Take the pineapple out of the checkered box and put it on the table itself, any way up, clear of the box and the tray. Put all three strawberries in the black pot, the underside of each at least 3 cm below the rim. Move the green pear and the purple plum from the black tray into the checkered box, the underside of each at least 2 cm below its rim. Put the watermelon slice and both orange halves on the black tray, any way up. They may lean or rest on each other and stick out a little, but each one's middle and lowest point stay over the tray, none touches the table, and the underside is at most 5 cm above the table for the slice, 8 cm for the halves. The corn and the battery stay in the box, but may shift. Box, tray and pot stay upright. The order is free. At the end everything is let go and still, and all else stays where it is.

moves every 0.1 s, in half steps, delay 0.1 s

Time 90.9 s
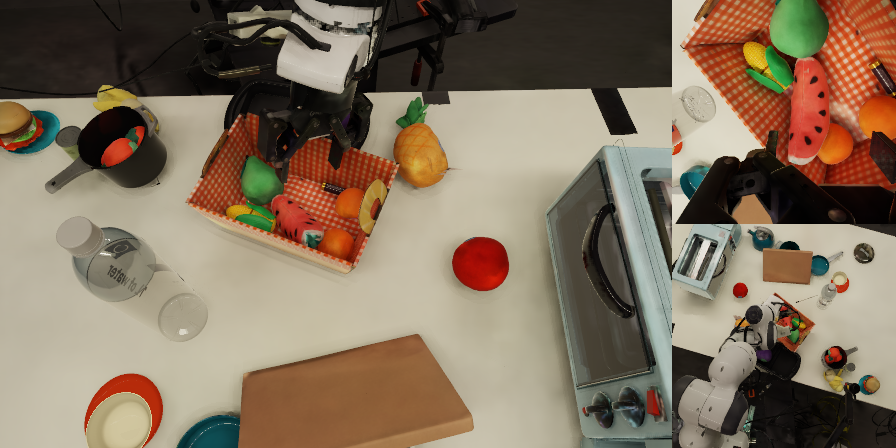C563 R485624331479595475584530545077e504486431

R502508494
R499504496
R499500496
R497498495
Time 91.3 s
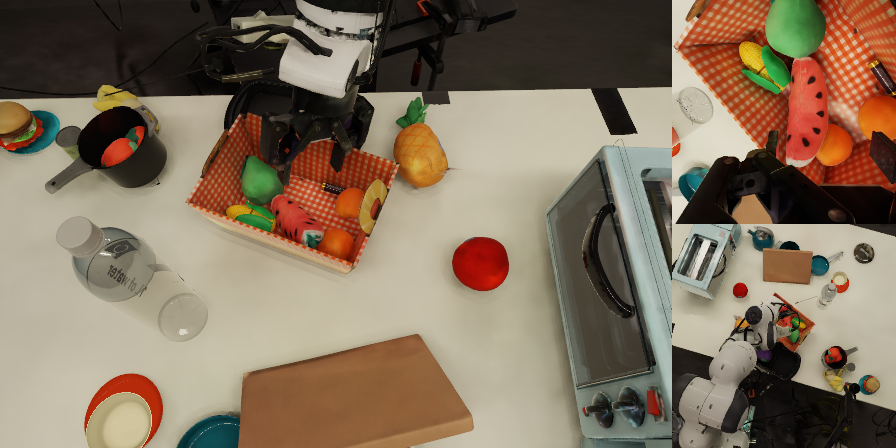C563 R485625331479595475584530544077e504487430

R499496496
R499498496
hold
hold
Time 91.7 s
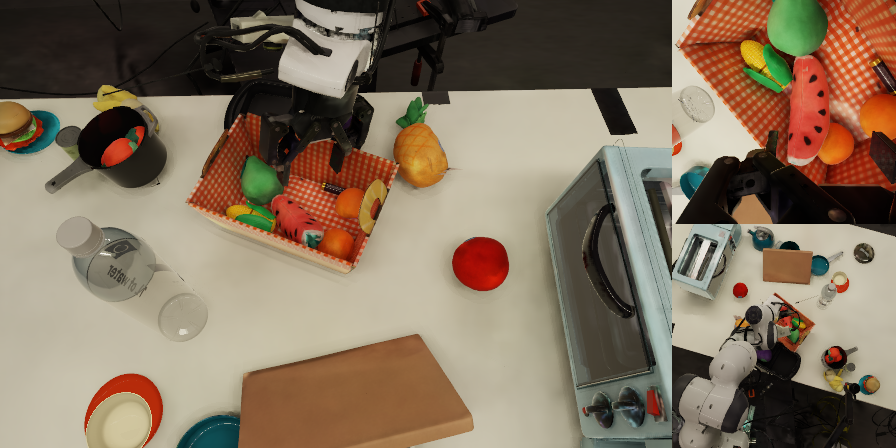C563 R485625330479595475584530544077e504487430

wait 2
R493530494502502501491
R489558489502502501491
R489558487500500500492
R487572480
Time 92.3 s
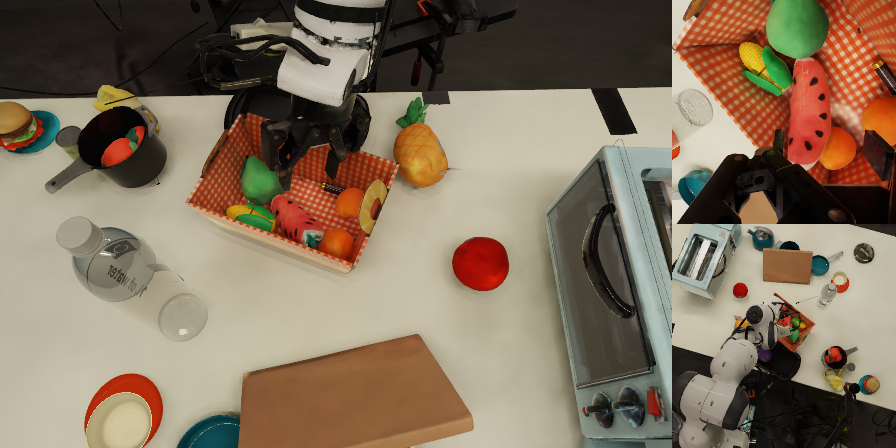C563 R484630330479595476584530544067e504489426

R485574477
R483572477
R487552480
R489544480
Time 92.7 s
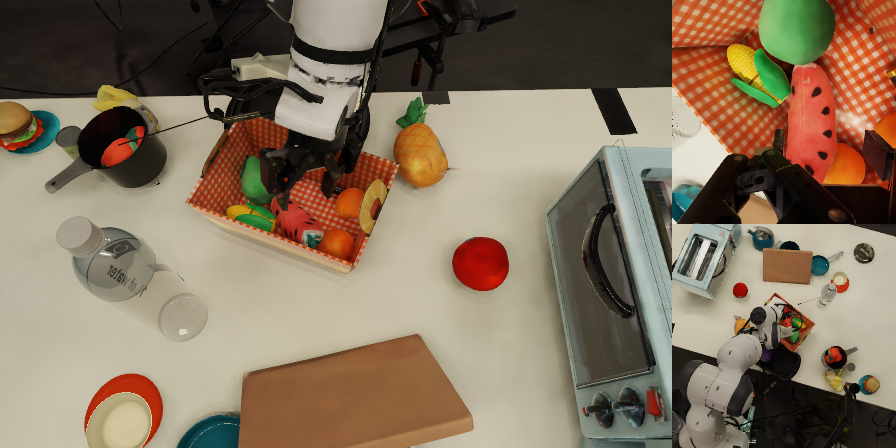C563 R482639328479595476584530545067e505495419

R491536481
R492532483
R491528485
R493520488
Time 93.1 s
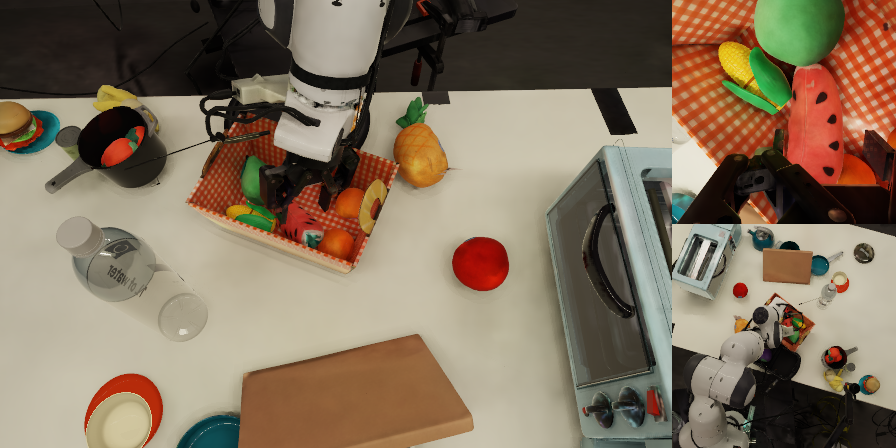C563 R481645326479595476584530545067e505499414

R492518490
R494516492
R494516492
R494518492
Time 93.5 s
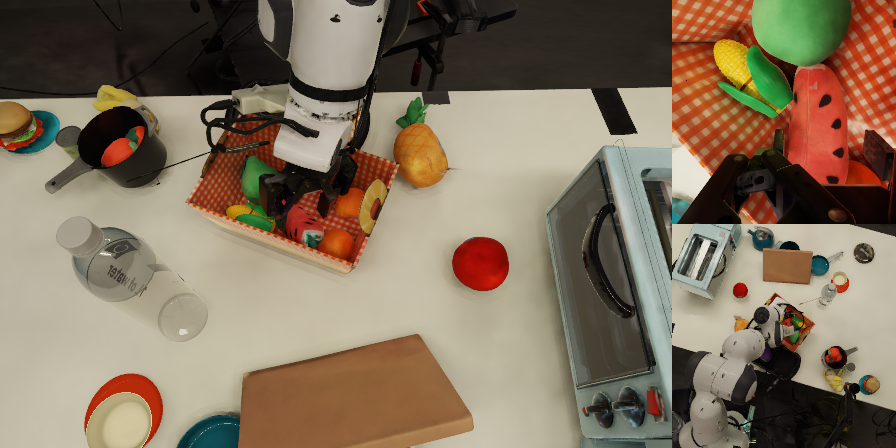C563 R480648325479595476584530545067e505501412

R494516492
R493510494
R495506495
R495502497
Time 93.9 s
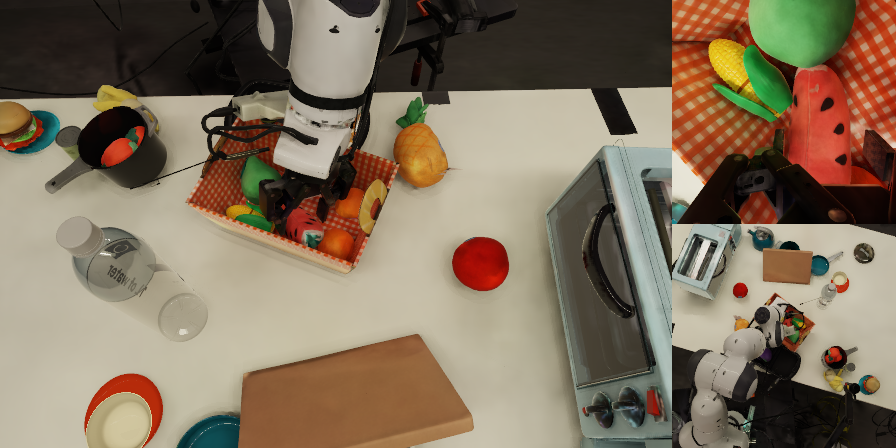C563 R480650325479595476584531545067e505503410

R497500497
R497498497
R497498497
hold
hold
